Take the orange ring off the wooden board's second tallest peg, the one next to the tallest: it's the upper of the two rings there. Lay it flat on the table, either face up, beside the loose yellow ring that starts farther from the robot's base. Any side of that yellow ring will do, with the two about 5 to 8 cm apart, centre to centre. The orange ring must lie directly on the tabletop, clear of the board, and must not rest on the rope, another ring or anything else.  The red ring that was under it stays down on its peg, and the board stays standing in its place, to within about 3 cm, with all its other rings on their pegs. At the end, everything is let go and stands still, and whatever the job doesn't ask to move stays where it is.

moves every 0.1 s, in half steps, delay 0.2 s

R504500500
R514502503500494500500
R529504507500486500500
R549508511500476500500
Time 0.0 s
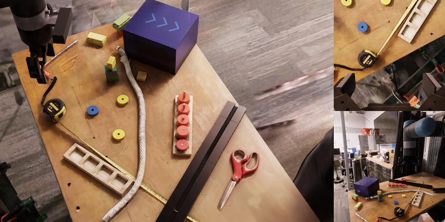C554 R424721443500600499492499400085

R571512516500464500500
R592518520500454500500
R612524526500446502500
R630532528500438502500
R645542532500430502500
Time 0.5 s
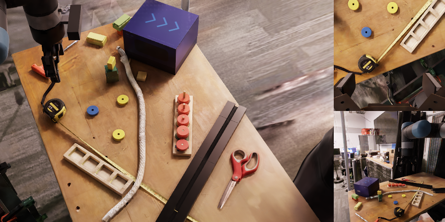C554 R434723445500600499509499400085

R657554533500424502500
R667566536502418502500
R673576537502416500500
R677588537502412500500
R677600537500412500500
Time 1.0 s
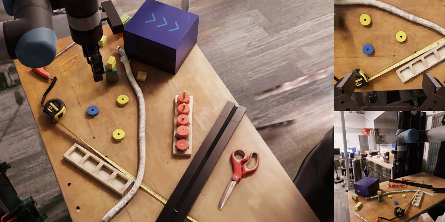C554 R456730450500600499546499411085

R675610535500410500500
R669618534500412502500
R662624532500414502500
R652628529500416502500
R640630527500422502500
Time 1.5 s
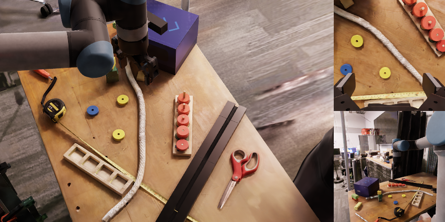C554 R483745456500600500581500441085

R626628524500426500500
R612622520500434500500
R597614517500440500500
R581600515500450500500
R563582511500460502500
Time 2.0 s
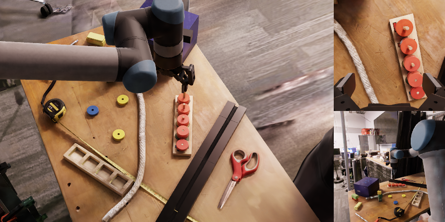C554 R502763460500600500597500477085

R546562507500472502500
R528542503500482502500
R516526502500490502500
R508516501
R504510500
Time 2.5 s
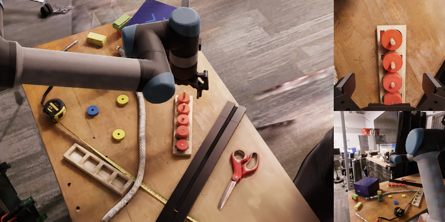C554 R510772461500600500600500493085

R500508498
R500506498
R500504498
R500504500
hold
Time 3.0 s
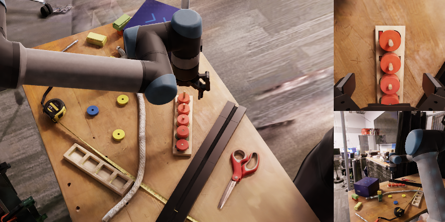C554 R511773461500600500600500495085

hold
hold
hold
R500508500500500500471
R502516500500500500471
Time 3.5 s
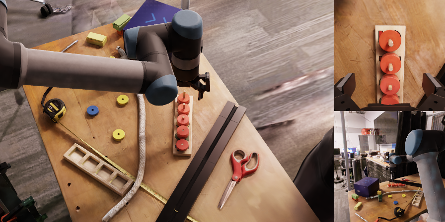C554 R511774461500600500600500495085

R502518500500500500471
R502524502
R502526502500498500480
R502526502500498500494
R502528502
